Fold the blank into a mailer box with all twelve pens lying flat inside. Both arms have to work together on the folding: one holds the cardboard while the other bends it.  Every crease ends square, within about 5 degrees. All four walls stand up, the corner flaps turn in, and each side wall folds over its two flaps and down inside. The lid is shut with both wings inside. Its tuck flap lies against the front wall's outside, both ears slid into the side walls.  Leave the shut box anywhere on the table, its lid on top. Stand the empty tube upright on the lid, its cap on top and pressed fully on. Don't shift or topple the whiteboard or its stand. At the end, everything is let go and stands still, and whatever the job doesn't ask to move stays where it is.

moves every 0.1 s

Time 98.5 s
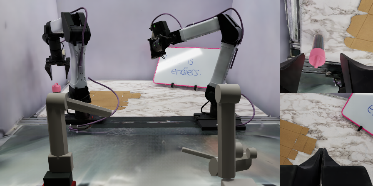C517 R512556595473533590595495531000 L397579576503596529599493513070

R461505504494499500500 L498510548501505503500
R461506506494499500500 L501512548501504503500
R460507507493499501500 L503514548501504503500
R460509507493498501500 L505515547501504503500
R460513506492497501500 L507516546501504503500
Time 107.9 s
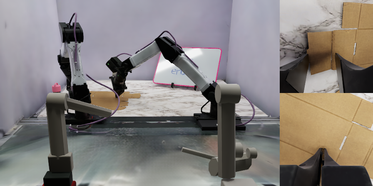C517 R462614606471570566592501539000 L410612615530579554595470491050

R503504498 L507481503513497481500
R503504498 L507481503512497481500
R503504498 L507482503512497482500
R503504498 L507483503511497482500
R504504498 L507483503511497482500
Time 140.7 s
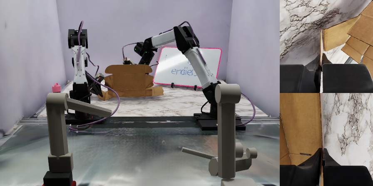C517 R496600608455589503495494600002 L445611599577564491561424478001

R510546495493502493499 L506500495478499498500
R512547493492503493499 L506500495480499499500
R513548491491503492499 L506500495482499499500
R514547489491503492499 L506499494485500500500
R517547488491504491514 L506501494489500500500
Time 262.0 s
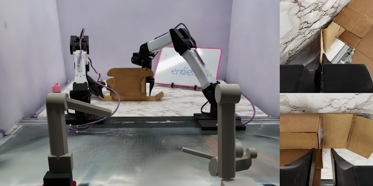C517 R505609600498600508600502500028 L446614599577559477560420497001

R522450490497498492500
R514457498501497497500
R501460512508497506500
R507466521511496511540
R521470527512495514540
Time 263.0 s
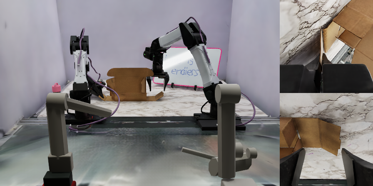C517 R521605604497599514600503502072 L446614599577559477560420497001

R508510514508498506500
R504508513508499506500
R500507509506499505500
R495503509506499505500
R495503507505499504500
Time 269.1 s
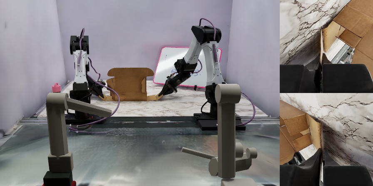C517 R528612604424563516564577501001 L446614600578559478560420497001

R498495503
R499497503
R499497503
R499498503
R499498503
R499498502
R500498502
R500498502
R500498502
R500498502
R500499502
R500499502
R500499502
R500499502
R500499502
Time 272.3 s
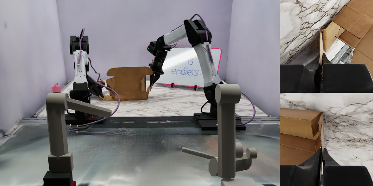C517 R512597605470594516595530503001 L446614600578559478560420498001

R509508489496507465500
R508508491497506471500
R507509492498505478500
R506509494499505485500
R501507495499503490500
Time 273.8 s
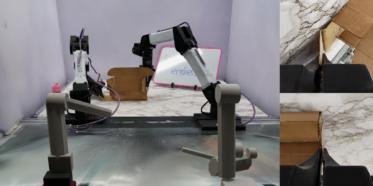C517 R507599605498599515600501504001 L446614600578559478560420497001

R491506501502503501500
R491505501502503501500
R491504502502503502500
R492503503502502503500
R492503503501502503500
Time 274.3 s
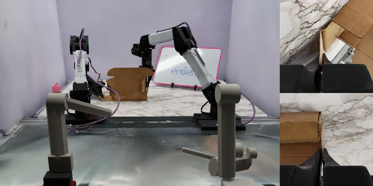C517 R506599605500599516600500503001 L446614600578559478560420497001

R492503503501502503500
R492503503501502503500
R492503503501501503500
R492503503501501503500
R492503503501501503500
R492503503501501503500
R492503503501501503500
R492503503501501503500
R504502503501501508500
R516502503501501513500
R522504503501501519500
R525505502500500523500
R529508502499498523500
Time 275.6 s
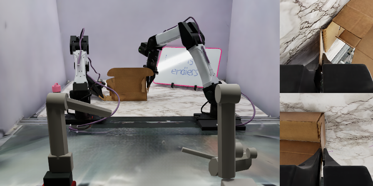C517 R509599605479596518598521501001 L446614600578559478560420497001

R533509502499498523500
R537513502499498522500
R539516501500498522500
R538520501501498521499
R535523501501498520499
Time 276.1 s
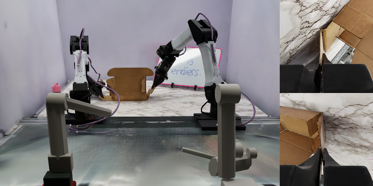C517 R518601605447584516585553500002 L446614600577559478560420497001

R528520501501498514499
R522519500502498512499
R516516500502498511499
R515516499502498511499
R514514499502498508499
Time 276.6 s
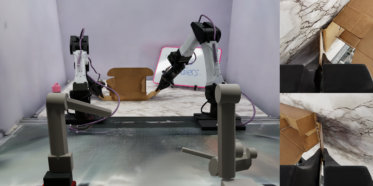C517 R524606606433572516573568500002 L446614599577559478560420497001

R513515499502499504499
R513515499
R513516499
R513516498502499498499
R513515498502499493499
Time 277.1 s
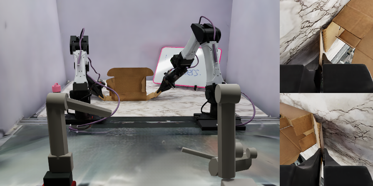C517 R525608606429569515570572500002 L446614599577559478560420498001

R513513498502499489499
R512510498502500489499
R513508499502500490499
R512505499502500492499
R511504498501499494499
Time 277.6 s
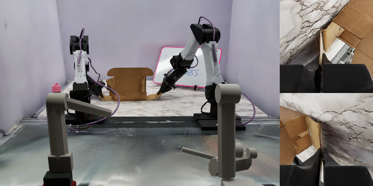C517 R526610606432572516573568501002 L446614599577559478560420498001

R511503498501499494499
R511503498501499494499
R511503498501499495499
R509501498500499496499
R506500497500499497499
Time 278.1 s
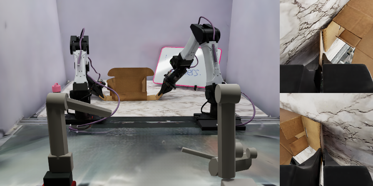C517 R527612606435574517576565502001 L446614600578559478560420497001

R504498496
R503497496
R502498496
R502498496
R501498496
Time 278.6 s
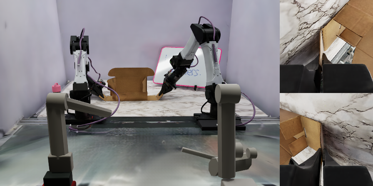C517 R528611606437575517577564502001 L447614600578559478560420497001

R501498497
R500499497
R500500497
R501501498
R501501498
R501501498
R500501498
hold
R501501498
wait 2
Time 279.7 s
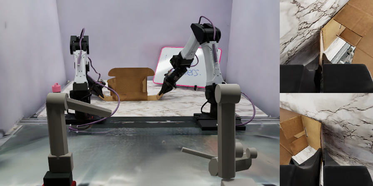C517 R528611606436575517577564503001 L447614600578559478560420497001

R500501498
R500501498
R500501498
R501499498499499507500
R502497498499498514500
R500493499499498516500
R498490500500498515500
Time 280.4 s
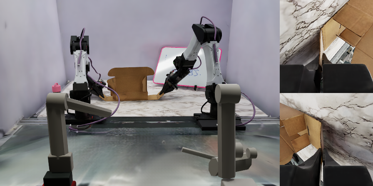C517 R529610605429568515569572502001 L447613599578558477560420498001

R492486501501498506500 L499502501
R488482501501499498500 L499502502
R484478501501499490500 L499502502
R480475502502500483500 L499501502
R479479502502500481500 L499501502
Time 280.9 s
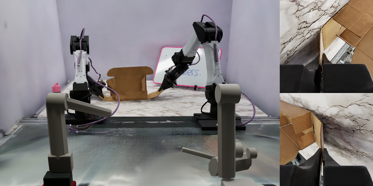C517 R526604605432572515573568503001 L447614599577559477560420498001

R481484501501500481500
R485489502501501482500
R487491502501501482500
R483492502501501479500
R479492502501501476500
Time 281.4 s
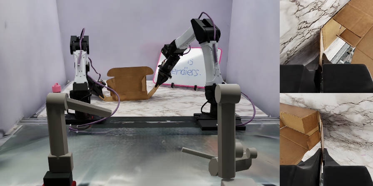C517 R520598605449585516586551504001 L447614599577559477560420497001

R476496502501501473500
R476502502501501471500
R480507501501502470500
R482508501501502470500
R487509500501502472500
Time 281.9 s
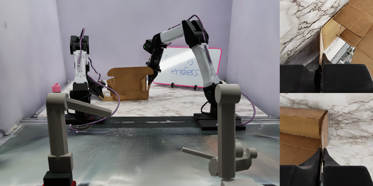C517 R509595605476596515597523505001 L447614599578559477560420498001

R490510501501502475500
R493510502502502481514
R493510503501502487512
R488506503502502494526
R482502501501501499516
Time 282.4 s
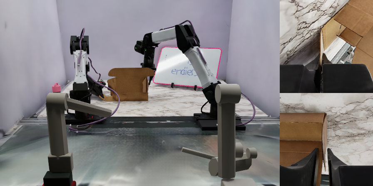C517 R507596606491598516600508503021 L447614599578559477560420497001

R475502498501499502526
R468504497501499503516
R467510496500498504513
R467515494499498505500
R471520494499498505500
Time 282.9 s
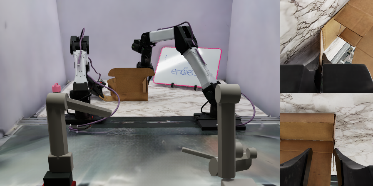C517 R501595606488598517599512502043 L447614599578559477560420497001

R473520497500499505500
R475522498500498504500
R478523496500498503500
R480525495
R481526494
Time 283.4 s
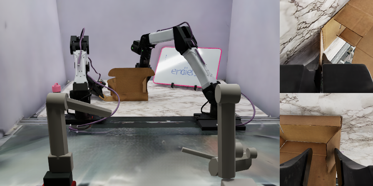C517 R499597607484597517599516502043 L447614599578559477560420497001

R481524495
R481522496
R483521495
R484520495
R485519494
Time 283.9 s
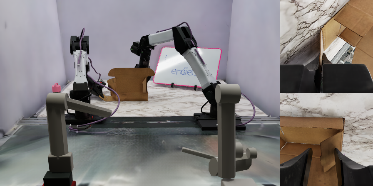C517 R498598607483597518599516502043 L447614599578559477560420497001

R485518494
R485518494
R487516494
R492511496
R497503500
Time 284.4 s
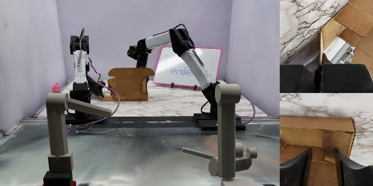C517 R494604605483597516599516504043 L447614599578559477560420497001

R500498503
R501497503
R502497502
R502497502
R502497502
R502497502
R501497501
R501497501
R500497500
R500497500
R502496503501498503487
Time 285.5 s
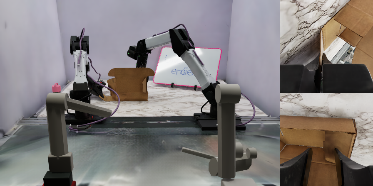C517 R493604605483597516599516504042 L447614599578559477560420497001

R504495506502497506487
R518497502500499498477
R531495499499501490486
R530487498500502482493
R529485494500501475500
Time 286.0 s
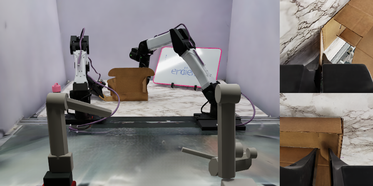C517 R499605605490598514599510502019 L447614599578559477560420497001

R523482498501499475516
R522492497500498475515
R514503495499496484527
R506506498500496492517
R498504503502496500512
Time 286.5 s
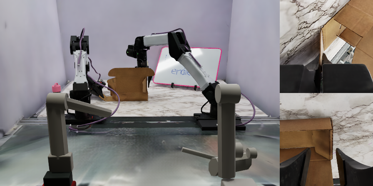C517 R501601607503599517600496503049 L447614599577559477560420497001

R495502506504496503500
R498504503503497503506
R503503500501498502506
R506496499501498502505
R505490500502499503500
